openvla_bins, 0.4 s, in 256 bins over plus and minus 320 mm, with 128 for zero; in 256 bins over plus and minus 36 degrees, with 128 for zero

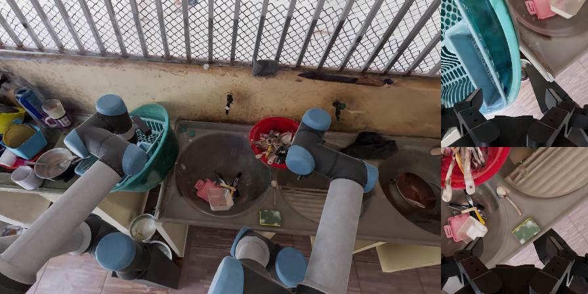R 268 89 888, -4 59 81, 70 59 -40, 85. L -336 41 899, -5 58 82, 69 61 -39, 85. Camera 1072, 2 -56 -83

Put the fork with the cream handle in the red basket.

145 130 127 127 143 150 255 128 128 128 128 128 128 255
